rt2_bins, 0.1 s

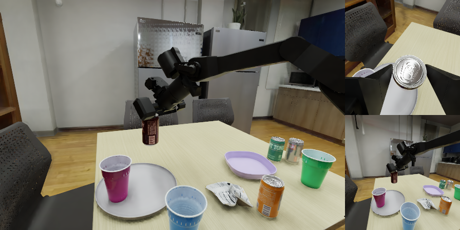R 548 270 240, 69 34 -64, 44 -90 0, 54. Camera 19 425 393, 88 -39 -26, -40 -92 3

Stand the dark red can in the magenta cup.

0 114 153 132 128 128 140 114
